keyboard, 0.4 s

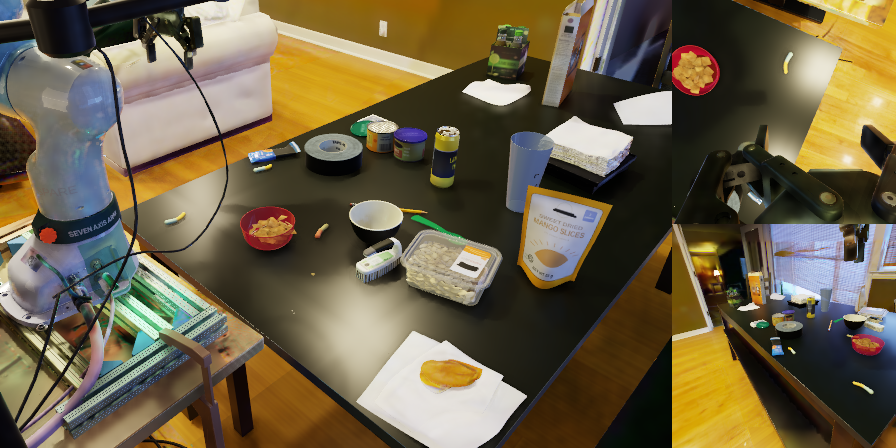R -339 378 1124, -7 99 -8, -92 -3 40, 87. Camera 716, 0 57 82, 100 0 0

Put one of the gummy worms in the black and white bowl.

> a6 f52 s14 i1 e4 l1 x21
